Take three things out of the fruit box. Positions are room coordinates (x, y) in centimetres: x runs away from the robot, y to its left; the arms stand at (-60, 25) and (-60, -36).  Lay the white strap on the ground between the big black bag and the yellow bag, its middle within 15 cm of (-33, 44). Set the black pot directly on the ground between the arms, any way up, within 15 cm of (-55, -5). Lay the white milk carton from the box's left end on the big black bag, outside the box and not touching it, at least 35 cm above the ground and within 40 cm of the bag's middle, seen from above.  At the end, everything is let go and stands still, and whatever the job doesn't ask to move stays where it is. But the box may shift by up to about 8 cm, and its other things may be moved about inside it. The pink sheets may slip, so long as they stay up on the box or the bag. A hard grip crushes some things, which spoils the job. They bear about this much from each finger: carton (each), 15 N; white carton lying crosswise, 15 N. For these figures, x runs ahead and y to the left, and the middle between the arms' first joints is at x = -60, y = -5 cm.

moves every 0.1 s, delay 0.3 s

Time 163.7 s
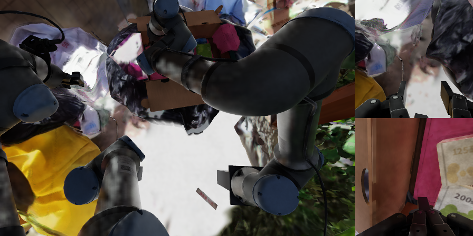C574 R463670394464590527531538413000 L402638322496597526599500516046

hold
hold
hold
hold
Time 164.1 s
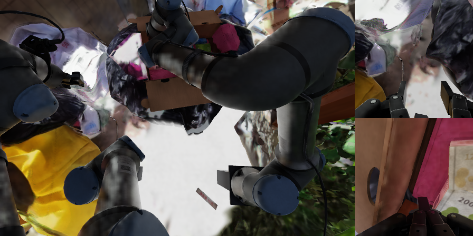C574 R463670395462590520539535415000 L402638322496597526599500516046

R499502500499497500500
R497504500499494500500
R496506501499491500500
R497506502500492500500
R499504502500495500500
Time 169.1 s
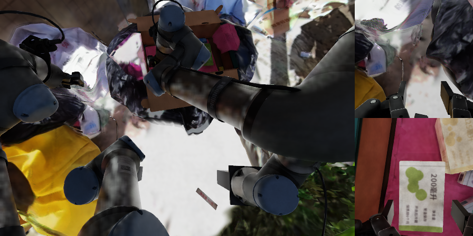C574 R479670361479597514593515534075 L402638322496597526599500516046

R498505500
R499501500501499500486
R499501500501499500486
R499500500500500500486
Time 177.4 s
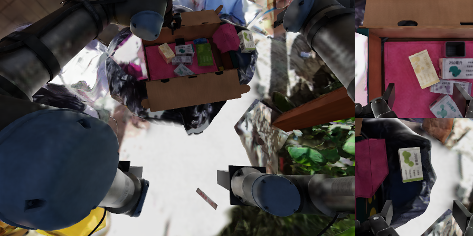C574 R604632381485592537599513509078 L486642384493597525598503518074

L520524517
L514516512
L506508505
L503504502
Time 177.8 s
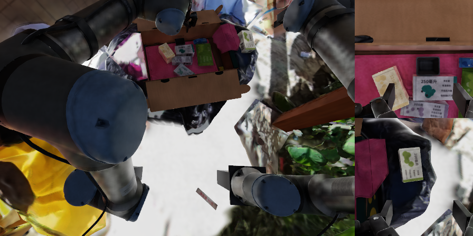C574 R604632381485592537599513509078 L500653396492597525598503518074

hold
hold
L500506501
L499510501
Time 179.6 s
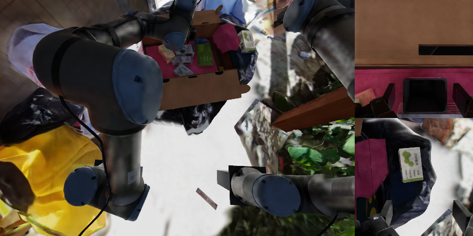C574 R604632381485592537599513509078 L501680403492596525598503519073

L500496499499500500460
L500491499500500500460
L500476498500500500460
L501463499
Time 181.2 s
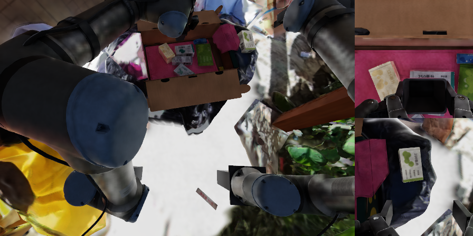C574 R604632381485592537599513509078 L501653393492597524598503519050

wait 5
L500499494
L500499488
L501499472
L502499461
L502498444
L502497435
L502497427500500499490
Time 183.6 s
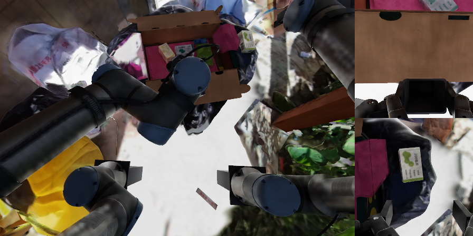C574 R604632381485592537599513509078 L504648308495597526598500519050

L502517427500501499490
L501527430
L501532433
L502543439
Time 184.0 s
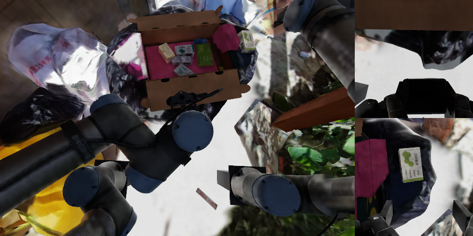C574 R604632381485592537599513509078 L505650281496597526598499519050

L502549444500500499490
L501559454
L500563460
L499569469
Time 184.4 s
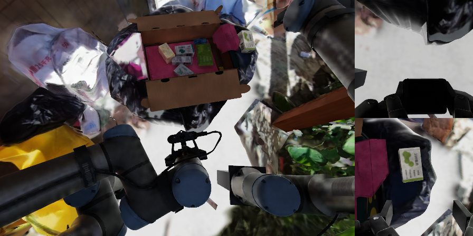C574 R604632381485592537599513509078 L505662257498597526598498518050

L499571474
L499574483
L499574487
L498575493
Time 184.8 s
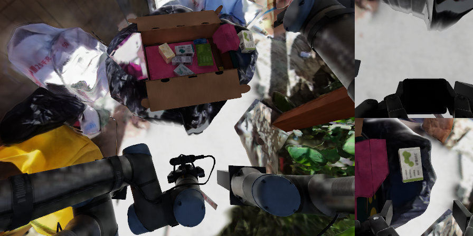C574 R604632381485592537599513509078 L506685244499597526598497518050

L498576496
L497576499
L498576499
L498575499
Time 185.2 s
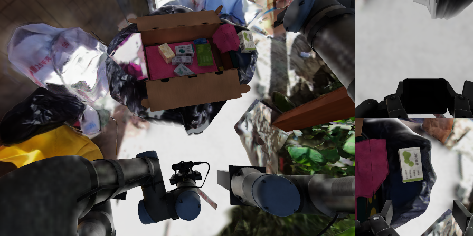C574 R604632381485592537599513509078 L506712239499597526598497518050

L498576499
L498575499
L498576499
L498575499
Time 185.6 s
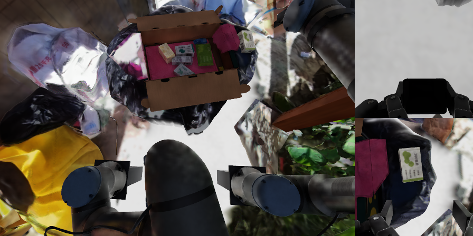C574 R604632381485592537599513509078 L506740239498597526598497518050

L498575499
L498566499
L498558500
L498544500
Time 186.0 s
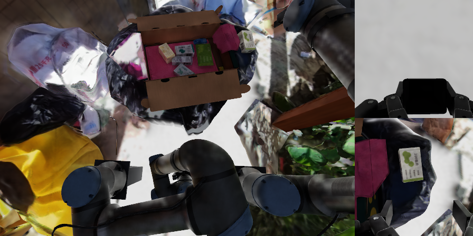C574 R604632381485592537599513509078 L506764239498597526598497518050

L498537500
L498525499
L498520499
L498511499500500500526
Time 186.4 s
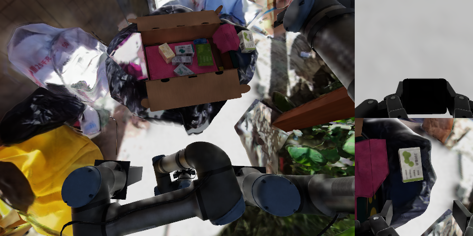C574 R604632381485592537599513509078 L506787239498597526598497518050

L498506500500500500526
L498502500500500500526
L499501500500500500519
L499501499500500500507
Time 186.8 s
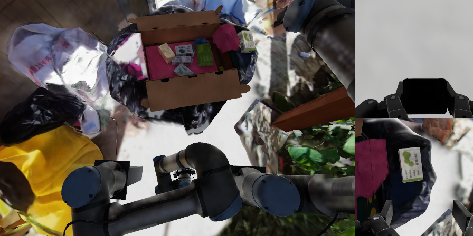C574 R604632381485592537599513509078 L506793239498597526598497518053

hold
hold
hold
L499495500
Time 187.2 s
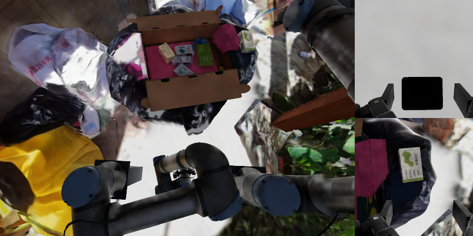C574 R604632381485592537599513509078 L506794239499597526598497518076

L499488500
L500471500
L501458500
L501441500
L500433500
L501435500
L500444500
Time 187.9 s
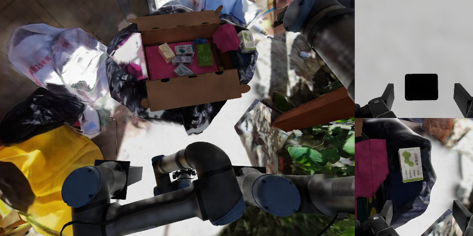C574 R604632381485592537599513509078 L506783239498597526598497518076

L501462500
L500474500
L500490500
L500495500
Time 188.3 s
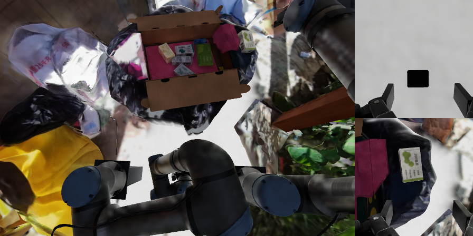C574 R604632381485592537599513509078 L506761239498597526598497518076

hold
hold
hold
hold
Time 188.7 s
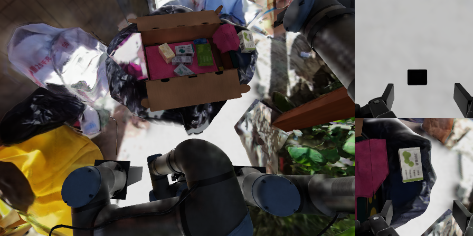C574 R604632381485592537599513509078 L506756239498597526598497518076

hold
hold
hold
hold
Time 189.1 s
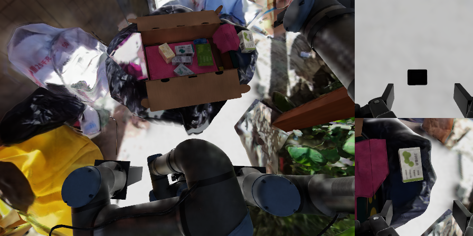C574 R604632381485592537599513509078 L506756239498597526598497518076

hold
hold
hold
hold
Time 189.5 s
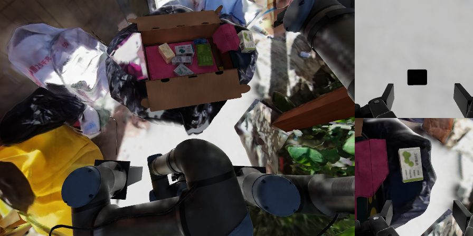C574 R604632381485592537599513509078 L506756239498597526598497518076

done
